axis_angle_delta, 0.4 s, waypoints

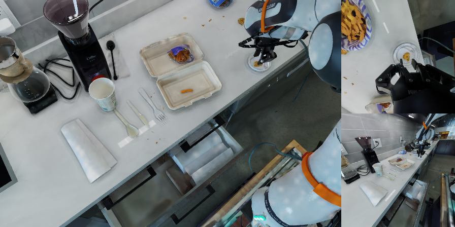R 424 -366 42, 1 1 -100, -90 43 -1, 34. Camera 149 327 836, 34 -29 -89, -63 -77 0

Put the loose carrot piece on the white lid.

position: 1.6 7.4 5.4; rotation: -0.43 0.59 -0.68 0.9; gripper: 3.4
